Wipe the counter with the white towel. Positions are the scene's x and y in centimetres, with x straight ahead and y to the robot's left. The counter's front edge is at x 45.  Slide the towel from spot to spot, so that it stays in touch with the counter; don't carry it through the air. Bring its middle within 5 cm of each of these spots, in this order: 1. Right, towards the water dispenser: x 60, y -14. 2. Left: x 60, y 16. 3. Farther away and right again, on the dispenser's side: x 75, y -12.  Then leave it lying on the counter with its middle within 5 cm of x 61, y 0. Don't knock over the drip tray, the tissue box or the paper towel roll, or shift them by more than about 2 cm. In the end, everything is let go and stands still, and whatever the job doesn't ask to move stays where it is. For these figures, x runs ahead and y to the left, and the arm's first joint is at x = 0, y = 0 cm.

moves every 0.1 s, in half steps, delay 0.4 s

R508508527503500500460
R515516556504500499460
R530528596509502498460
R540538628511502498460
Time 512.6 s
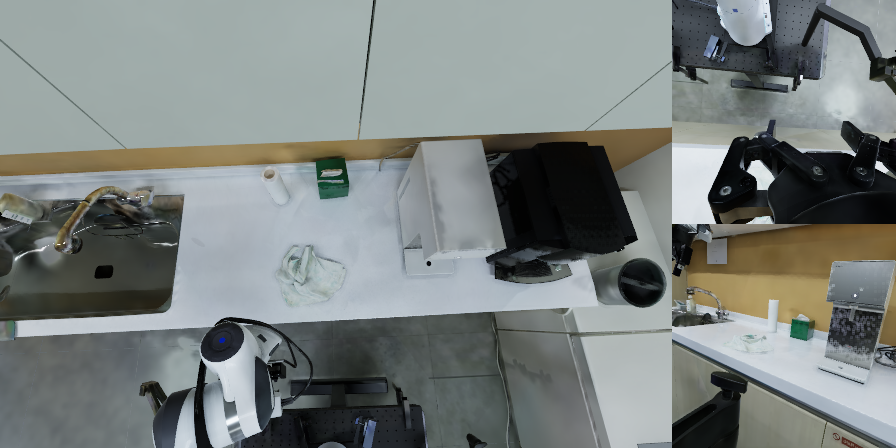C572 R450715214497595468401493489083e495631126

R546546650517502498460
R547552657519502497460
R547558657521500497460
R544562654523500496466
R543568650523500496475
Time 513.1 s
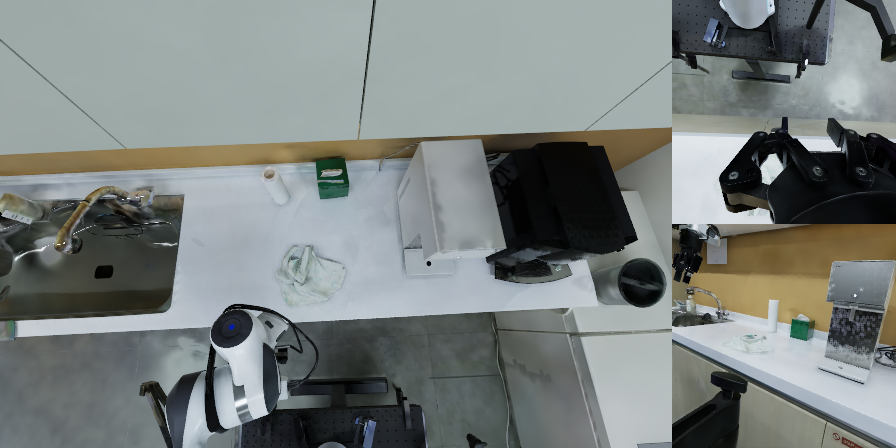C572 R454719226497597474401494491048e494631132

R543572647523500496484
R542578642520500495493
R541582641519500497500
R539590637513500496500
R538598635510498496500
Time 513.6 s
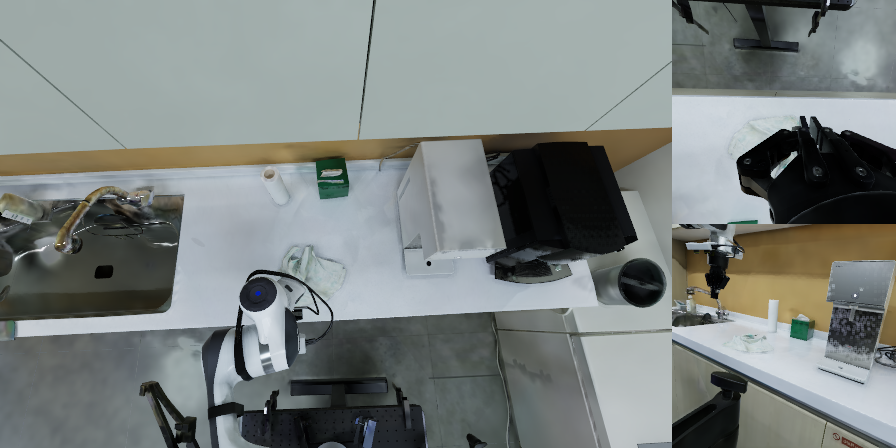C572 R462731254498599489400497494004e492632149

R536598624506498497500
R531596615
R526580595
R521562578
R514534552
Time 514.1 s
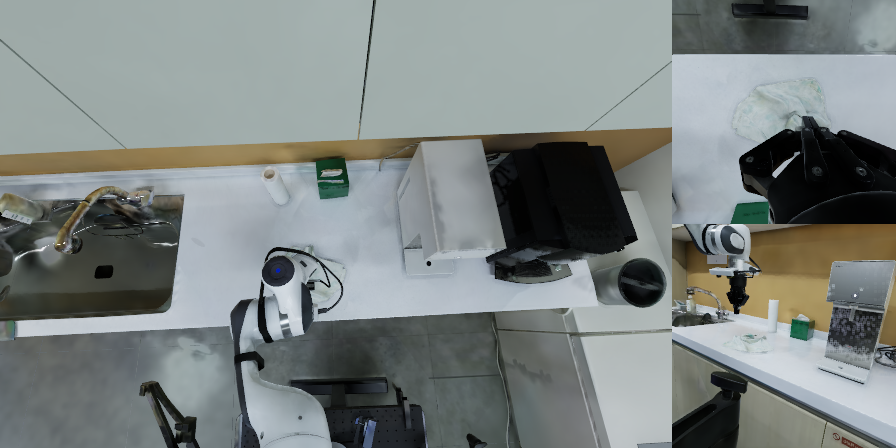C572 R468746275499600500400499496000e492636166

R510512534
R507498523
R508492515
R508492512
R508494509
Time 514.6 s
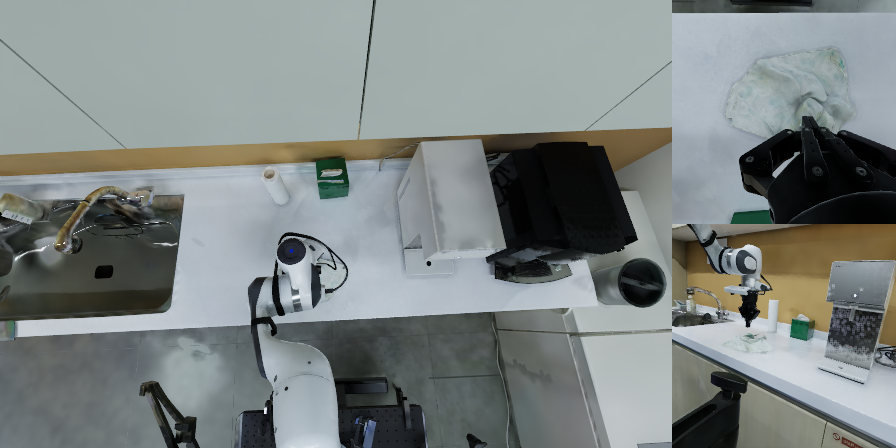C572 R472762289499600500400499496000e492645183

R508496506
R505500503
R506502500
hold
hold
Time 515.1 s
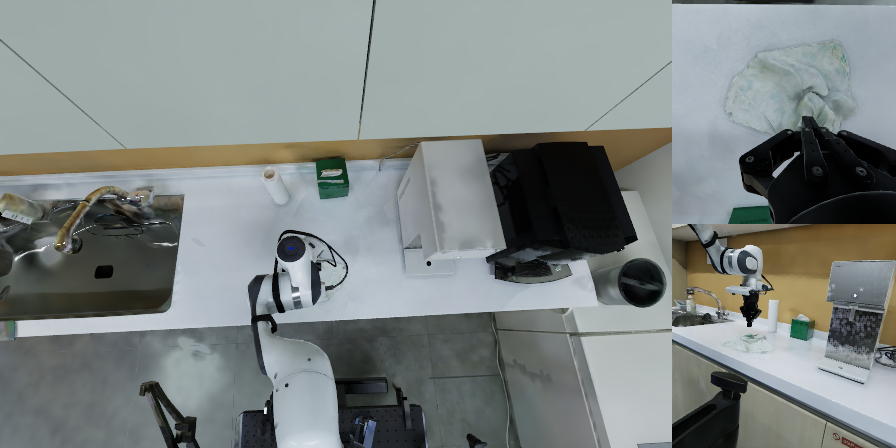C572 R472762292499600501400499495000e492646184

hold
hold
hold
R497526497
R496552496
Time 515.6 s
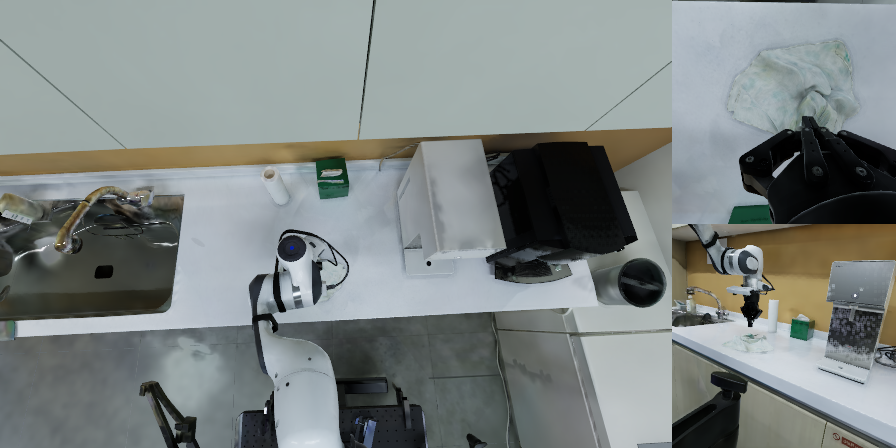C572 R473762292500600501400500494000e492646185

R495574497
R494582500
R494576500
R494554500
R494540500
R497530500
R497526500
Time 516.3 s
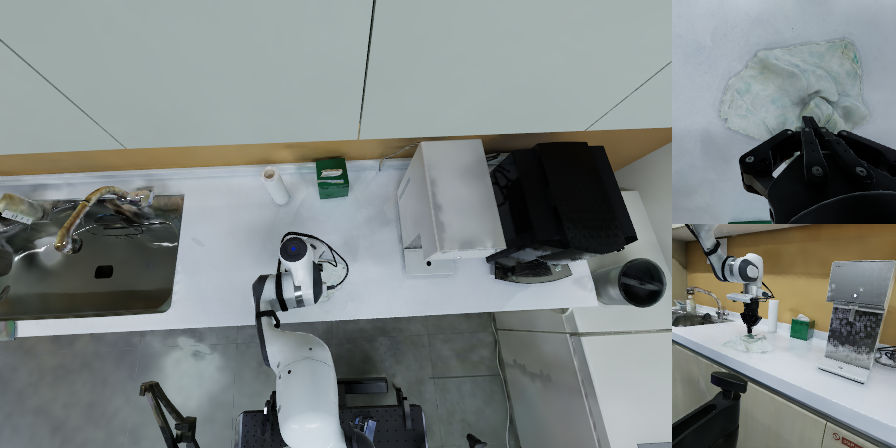C572 R473771291500600499400500494000e492649188

R496522498
R496520498
R497520497
R497516497
R497518497
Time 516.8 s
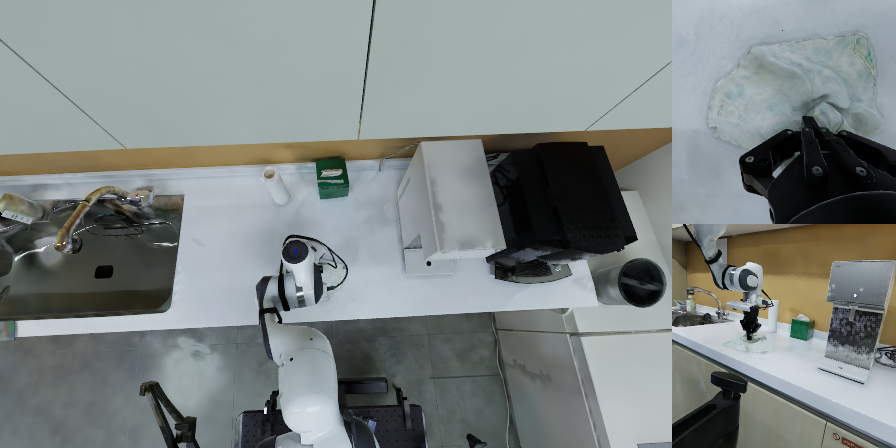C572 R473779291500600499400499494000e492652192

R497520497
R497522497
R497520497
R497520497
R497520497
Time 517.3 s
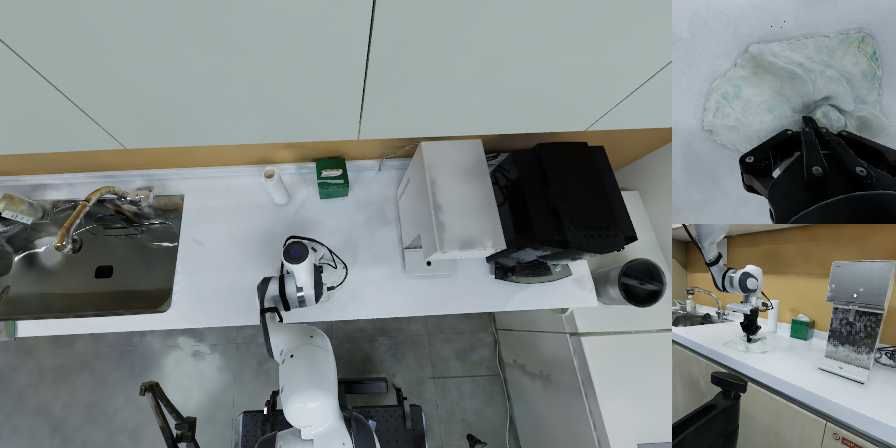C572 R473781292499600499400499494000e492653193

R497520497
R497518497
R497518497
R497518497
R497516497
R497516497
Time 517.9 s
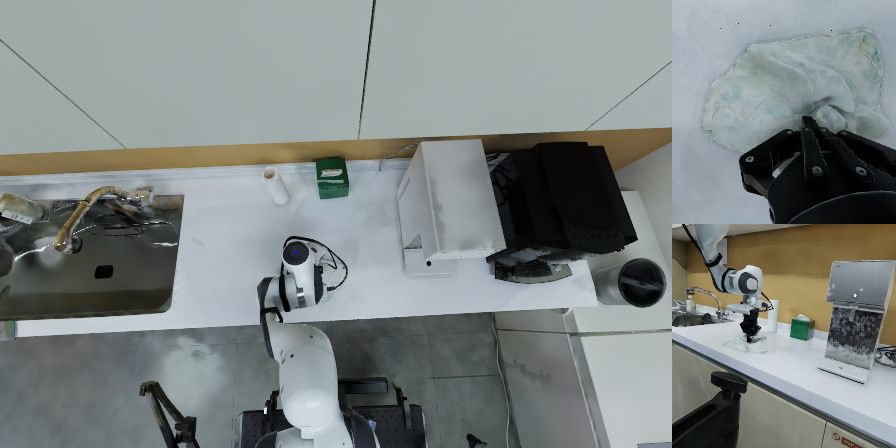C572 R473782292499600499400499493000e492653193

R497516497
R497516497
R497516497
R497516497
R497516497
R513516496
R527514497
R551514497
R575514497
R598516492
R611516489
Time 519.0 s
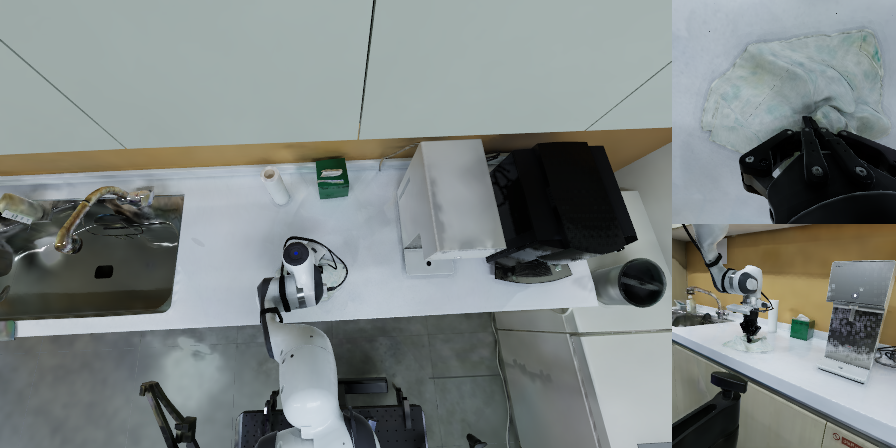C572 R473782292499600500400499493000e492653193

R596516487
R594516482
R593516481
R593514478
R599514478
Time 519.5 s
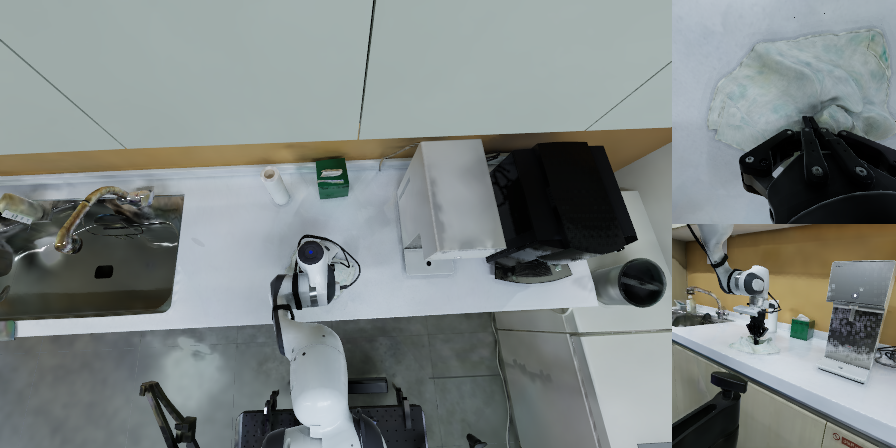C572 R483782294500600501400500494000e495653193

R602516476
R596516475
R596516473
R596516473
R588516472
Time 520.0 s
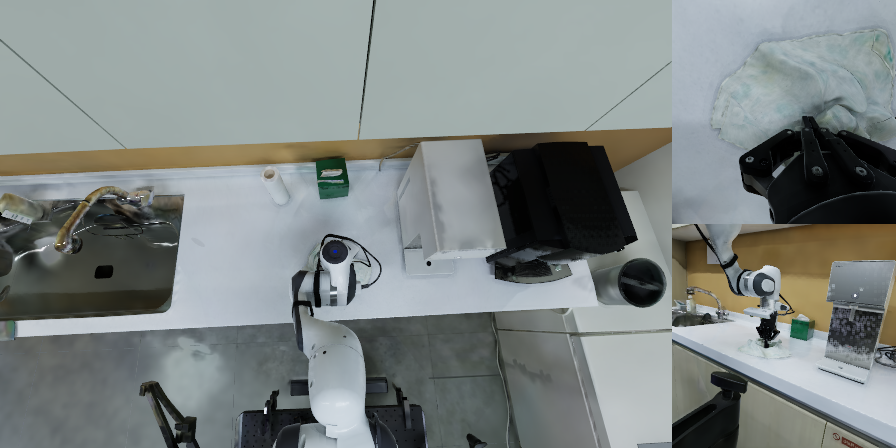C572 R502782294501600501400501494000e501653193

R577516463
R566516457
R524516455498502507500
R485518454498502507500
R441516456500500506500
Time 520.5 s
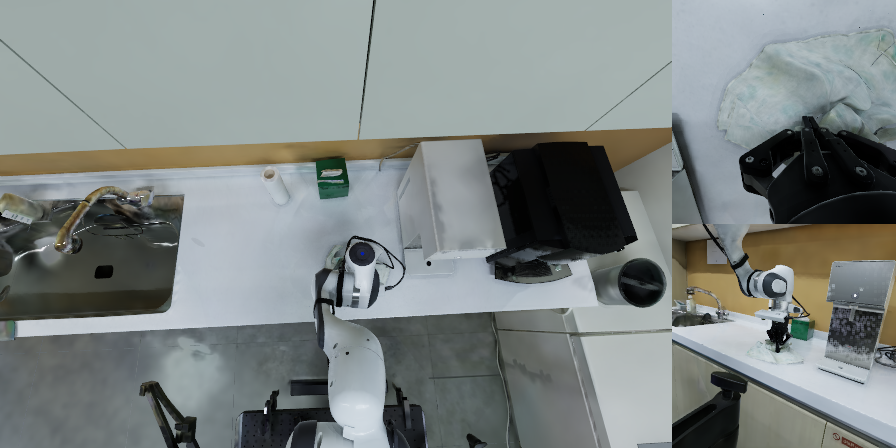C572 R518782293502600501400502494000e506653193

R416516457500500506500
R395516458500502506500
R380516457498504507500
R389518460498506507500
R387518461498506507500
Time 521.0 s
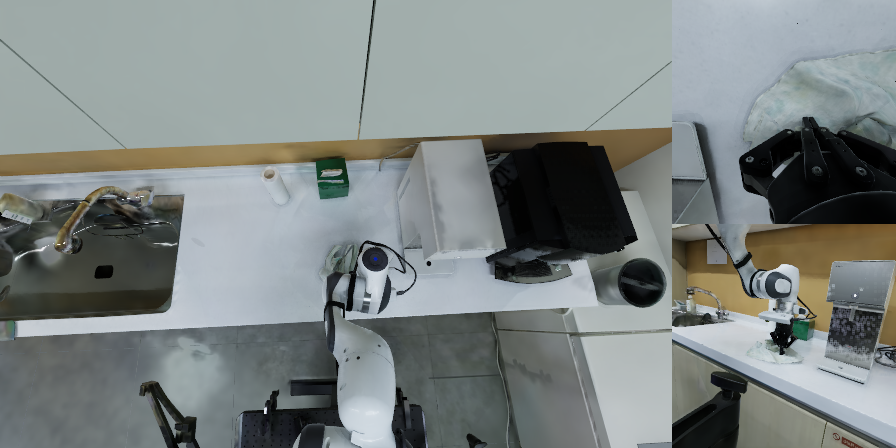C572 R526782289502600501400502493000e508651191

R386518463497508505500
R384518464497508505500
R380516465498508504500
R376518467498506504500
R383518468498506504500
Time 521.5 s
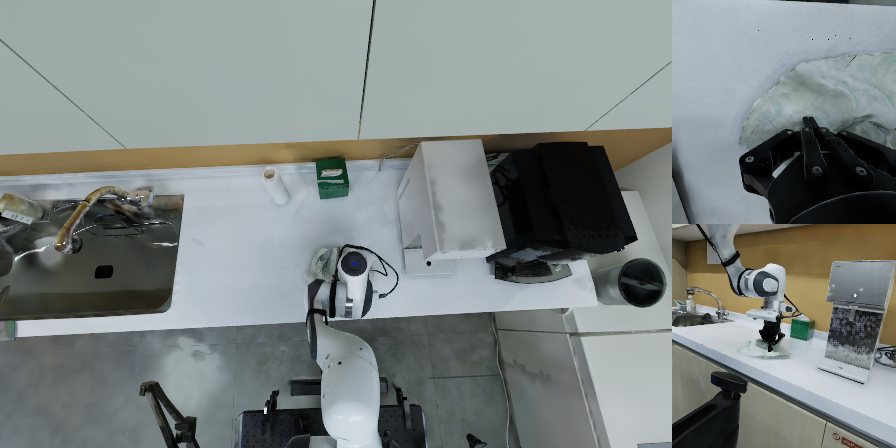C572 R513782287502600502400502491000e503649189

R384518470498506504500
R384518470497506503500
R390516470497506503500
R387518473499506501500
R387518476499506501500
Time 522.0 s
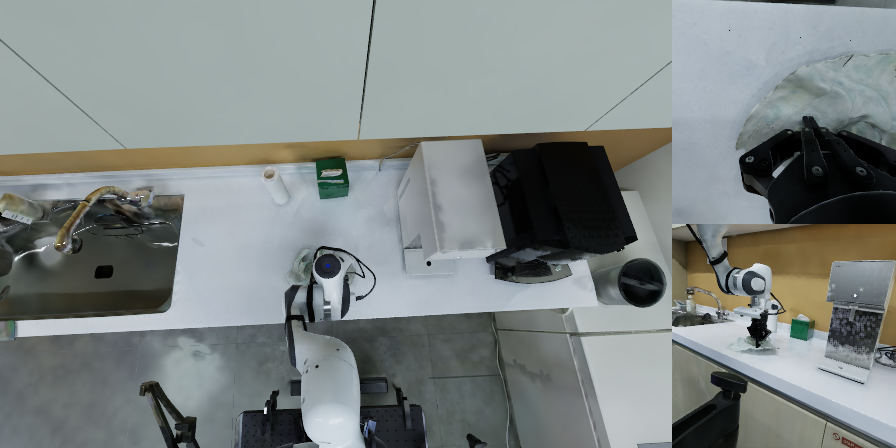C572 R495782285501600502400501491000e498648188

R391518477499506501500
R390518483499506501500
R392518487499506501500
R396518492499506501500
R394518499499506501500
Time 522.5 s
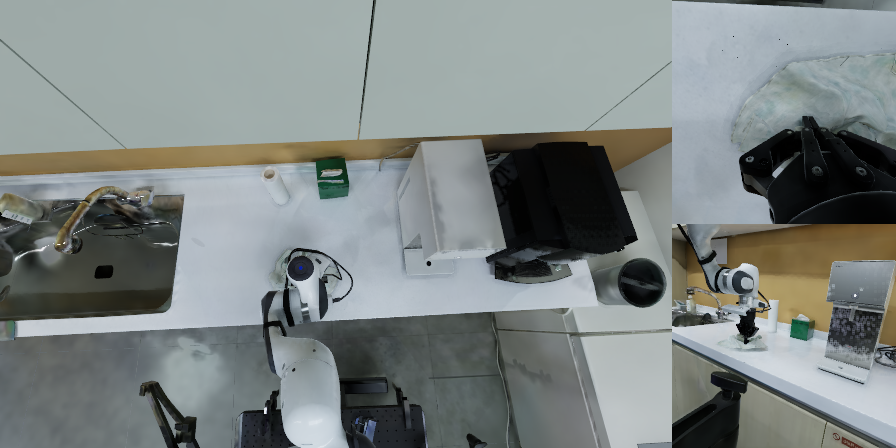C572 R475782283500600502400500492000e492648188

R392518503497506500500
R401518503496506501500
R408518508496506501500
R416518514496506501500
R446522524497506500500
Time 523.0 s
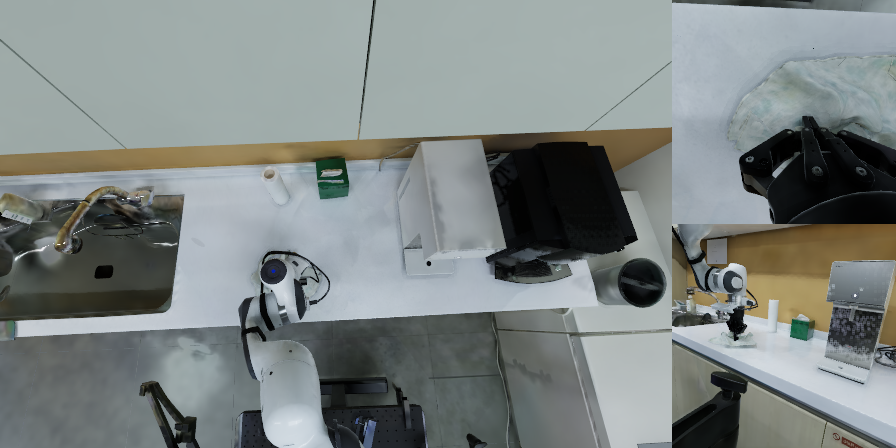C572 R457781282500600502400500492000e487649188

R476524533497506500500
R512526543497506500500
R538526554497506500500
R562528563
R581528567
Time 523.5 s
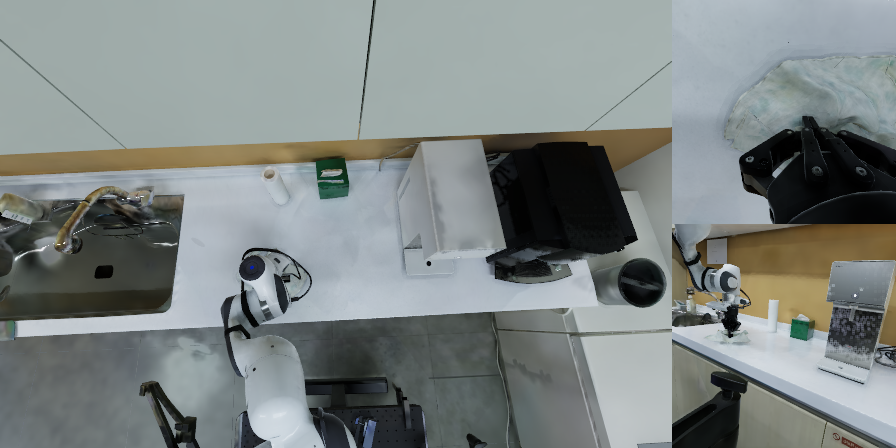C572 R445782285499600502400500492000e482652191

R582528558
R586528554
R587528551
R589528551
R592528552
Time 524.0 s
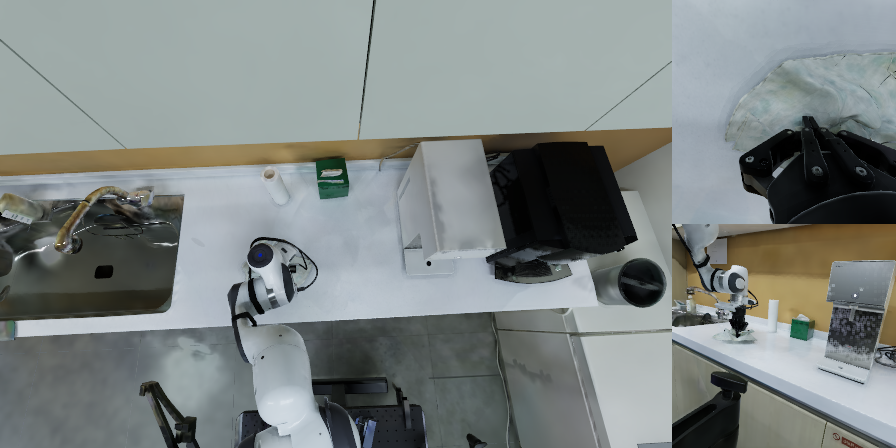C572 R451782294499600503400500494000e484656195

R592528552
R592528552
R591528550
R591528550
R589528549
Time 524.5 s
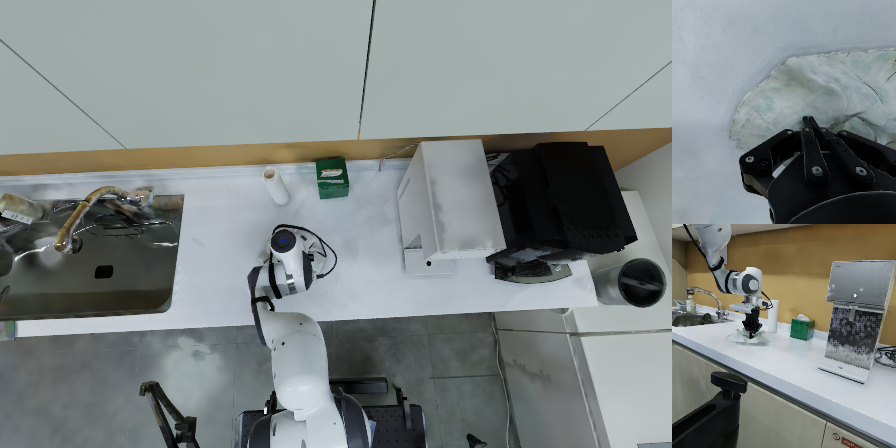C572 R466782304500600503400500494000e489660200

R591528547
R589528549
R589528549
R589528549
R589528549497500505500
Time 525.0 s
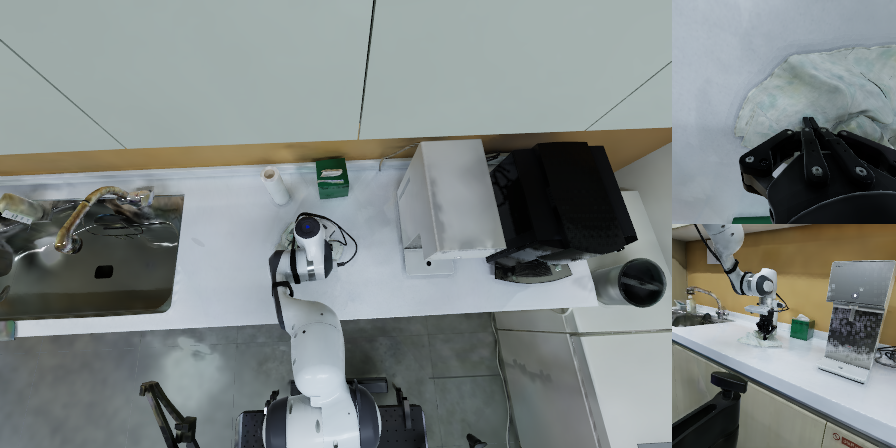C572 R483781313501600502400501494000e494665204

R589528549497500505500
R591526547
R591526547
R587524546
R583522536
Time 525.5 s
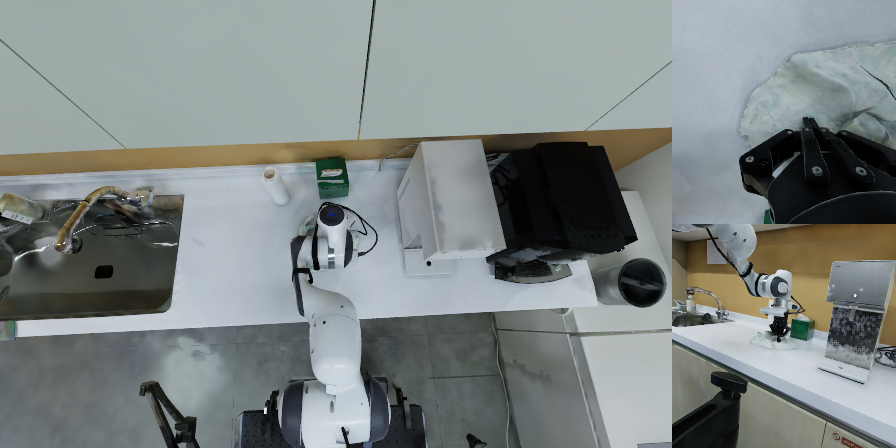C572 R500782321502600502400502494000e500672208

R579522528
R551518506
R526516484
R492514459
R472514439
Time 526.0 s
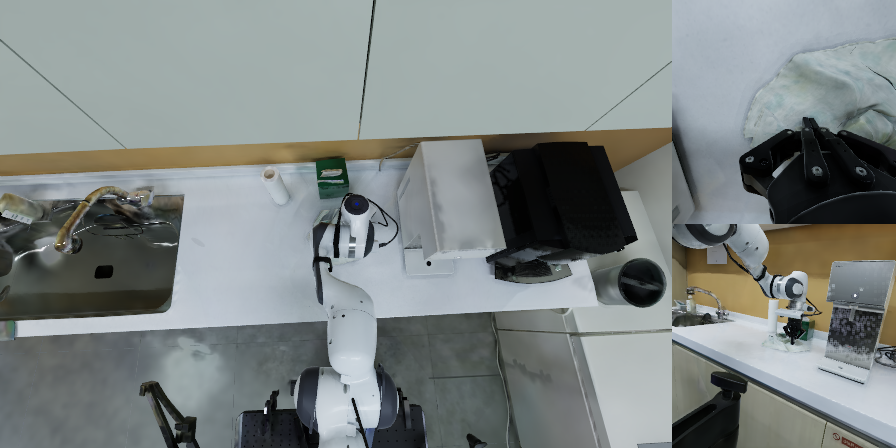C572 R515782327502600501400502494000e505681212

R451512415
R432512394494502505500
R430514396491502505500
R422514390491504505500
R418514388494506505500
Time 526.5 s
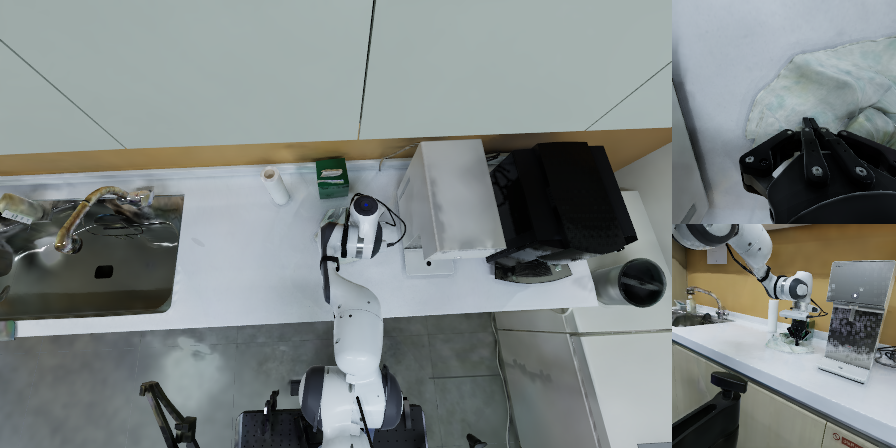C572 R521782328502600503400502494000e508680212

R417514389494506505500
R413514385494506505500
R408514383494508505500
R411514386494508505500
R408514386496508504500
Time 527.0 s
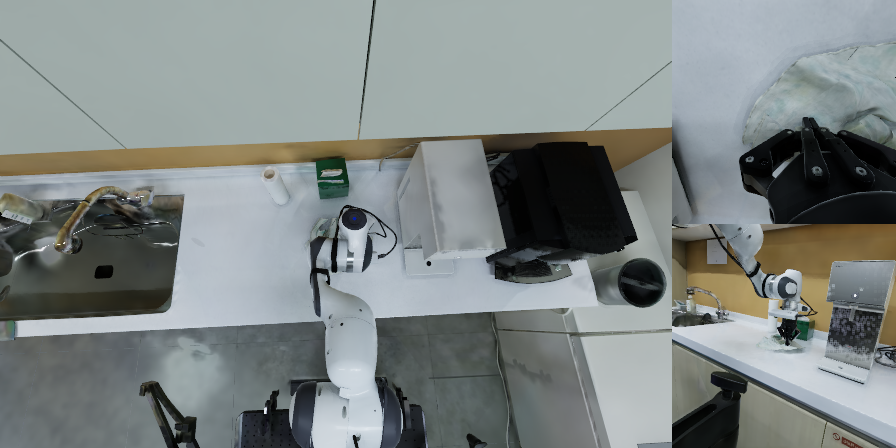C572 R512782317502600503400502491000e504669206

R412512391496508504500
R421512397496506504500
R438512413496506504500
R446512422496506504500
R454512431497508505500
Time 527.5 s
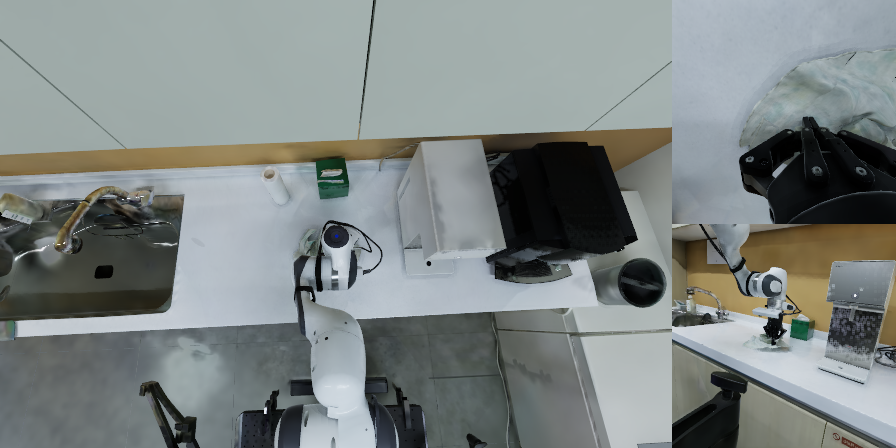C572 R500782304502600502400502491000e500659199

R458512435496508504500
R459512440496508504500
R463512444496506504500
R468498453496506504500
R474486459497506503500
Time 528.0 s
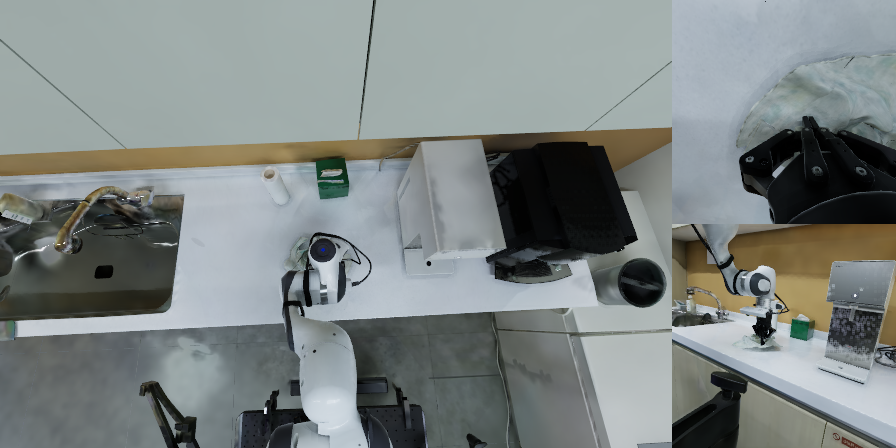C572 R492782296501600502400501491000e497654194

R478486463497508503500
R480488469498508504500
R483488472498508504500
R486488475498508504500
R486488478498508504500
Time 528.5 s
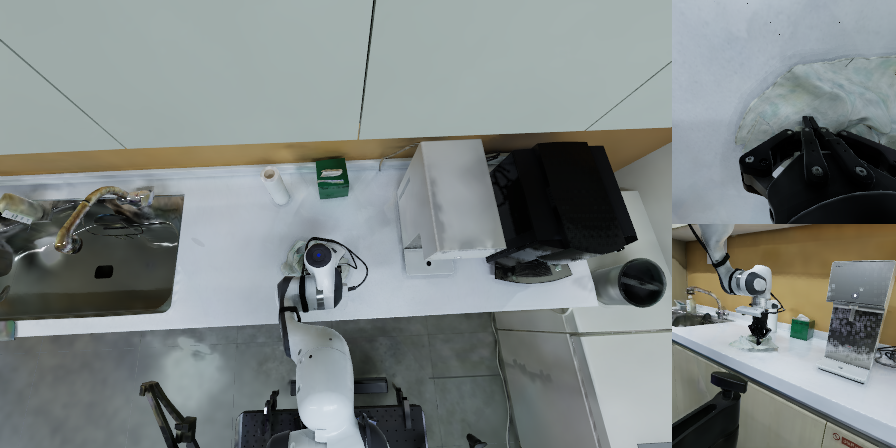C572 R489782292501600502400501491000e496652192

R486488478498508504500
R487488482498506504500
R491488487
R496490496
R500494500
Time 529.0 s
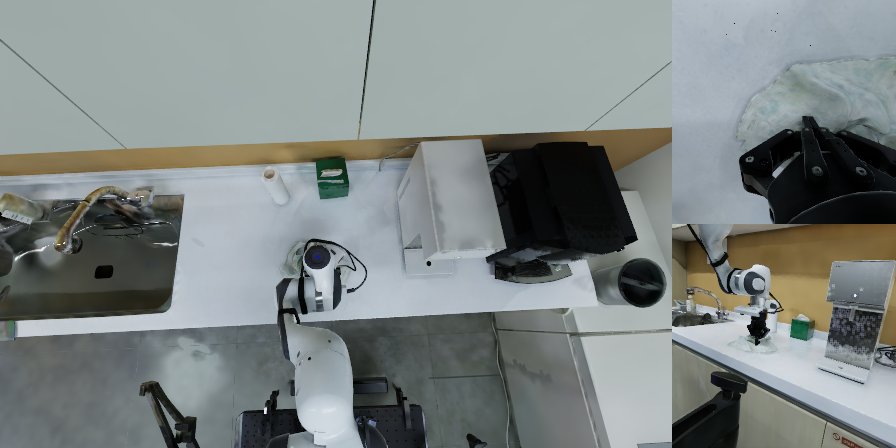C572 R488781290501600501400501492000e496651191

hold
hold
hold
hold
hold
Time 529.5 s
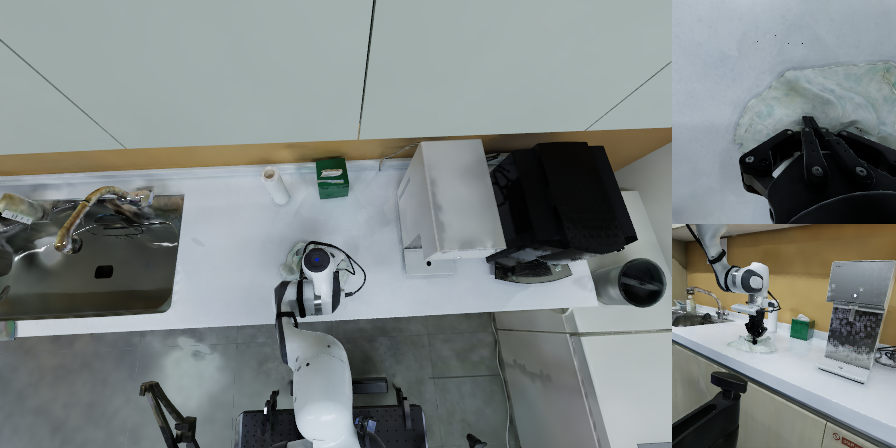C572 R487780288499600501400499495000e496649189

R501502504
R501502504
R501502504
R501502504
R501502504
R489478512
R476454519
R456464532
R441480537
R439500534
R452512527
R469530522
R483536518
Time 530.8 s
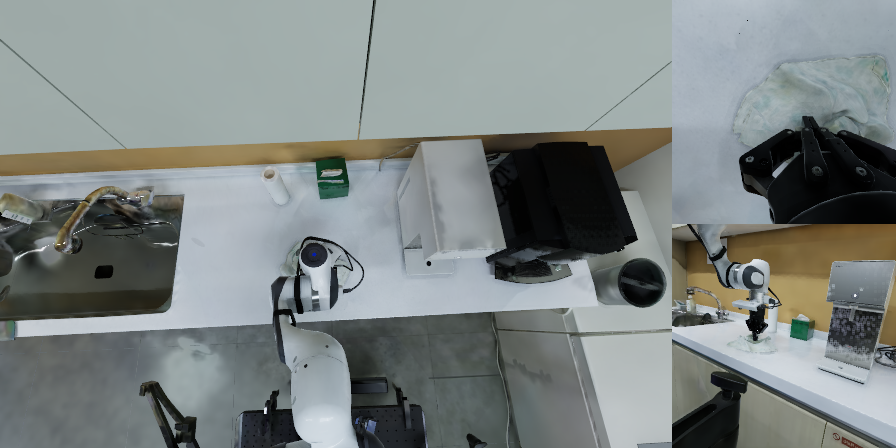C572 R485776290499600500400499494000e496649189

R492538515
R494532514
R494528514
R494524514
R494520514
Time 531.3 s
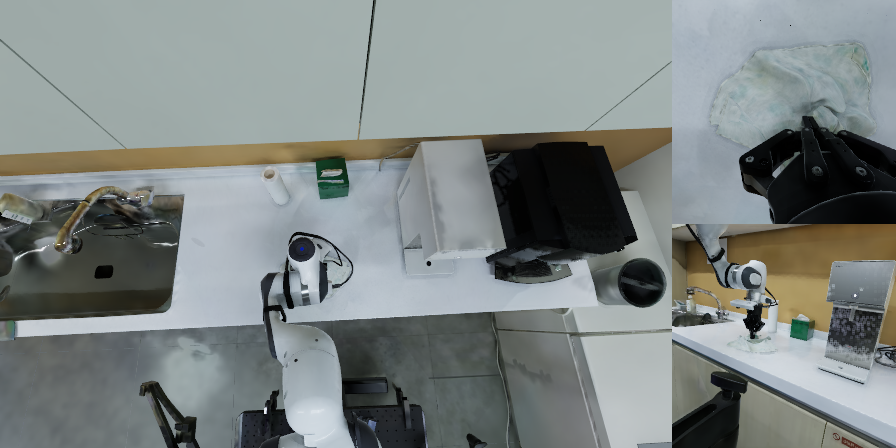C572 R476777293499600500400499494000e493652192

R495522515506500497500
R496524514506500497500
R496522514506500497500
R496520514506500497500
R496520514
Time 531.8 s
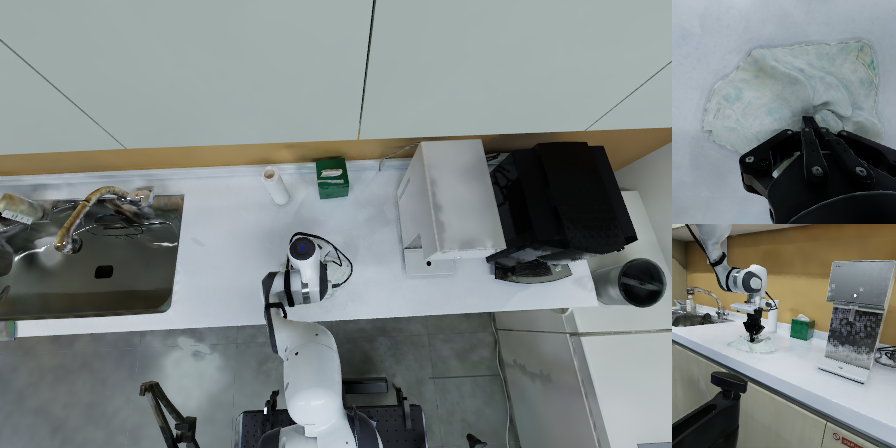C572 R476781294498600498400498494000e493654194

R498518513
R498518513
R498518510
R498518507
R500516506
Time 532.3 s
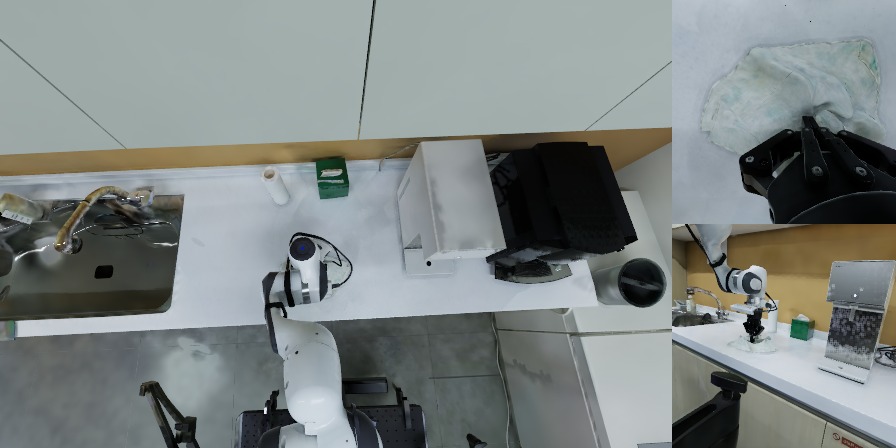C572 R476781294498600499400498495000e493654195

R500516506
R501516504
R501516504
R500516503
R500516503
R500516503
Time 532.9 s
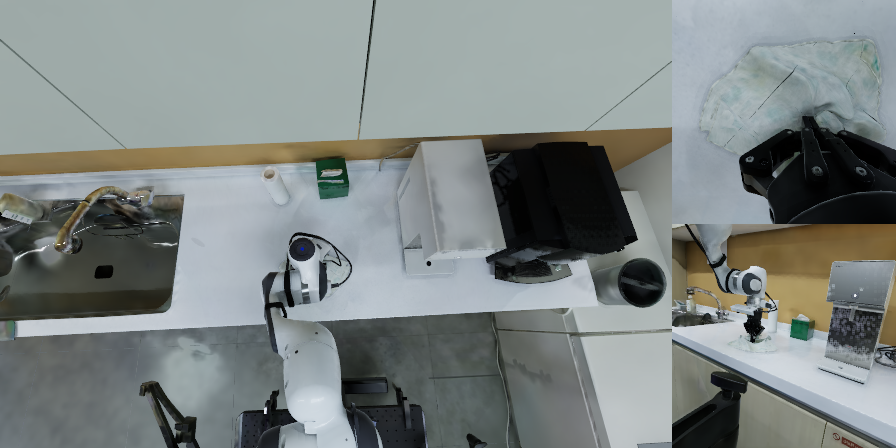C572 R476782295498600500400498495000e493654195

R500516503
R500516503
R500516503
R500516503
R514514501
R528512499
R551512494
R573514491
R599514484
R617514475
R602514470
R604514463496494498500
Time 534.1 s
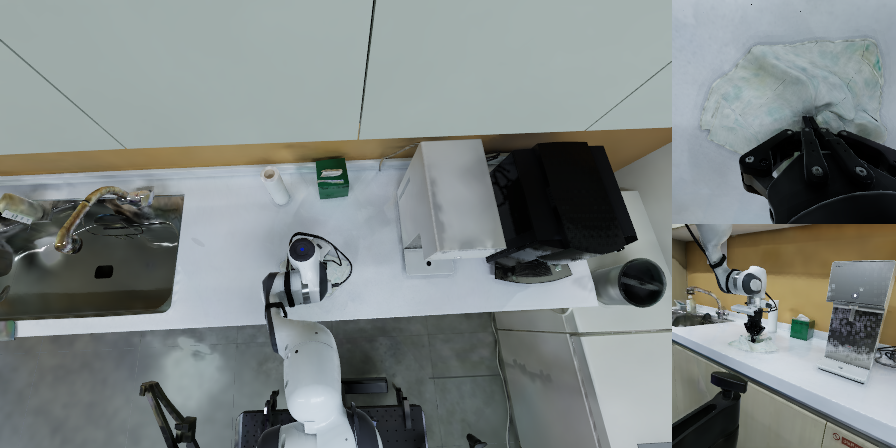C572 R476782295499600501400499495000e493654195

R604514457494494500500
R603514456494494500500
R609514453496494501500
R613514452496496501500
R607514452496496501500
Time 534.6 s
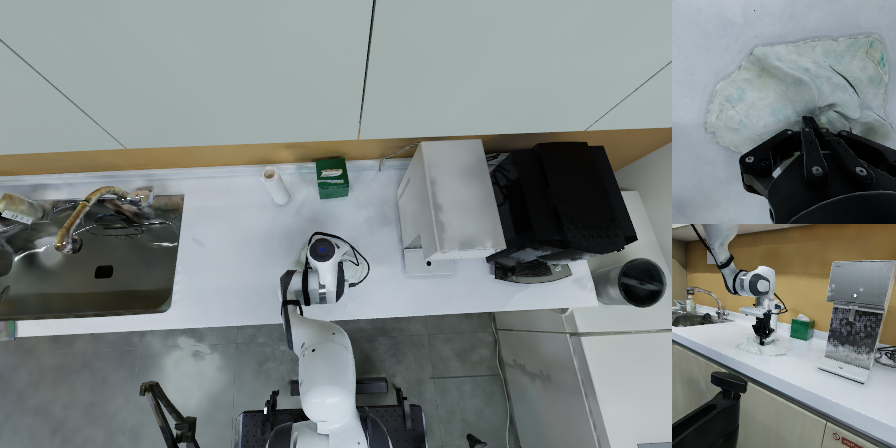C572 R490782297500600503400500497000e497654195

R600514453496496501500
R587514454494496503500
R576514456496496504500
R566514457496496504500
R555514459496496504500
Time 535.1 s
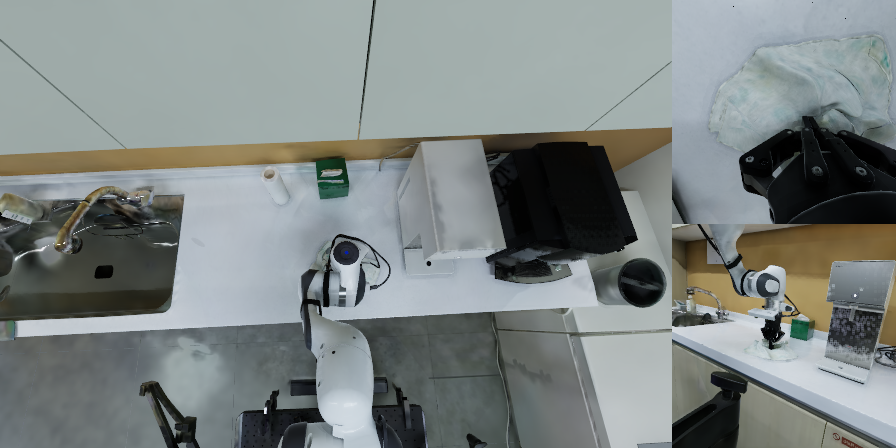C572 R509782295501600503400501496000e503653193

R547514460496496504500
R542514463496496504500
R539514462496496504500
R539512462496496504500
R537512464496496504500
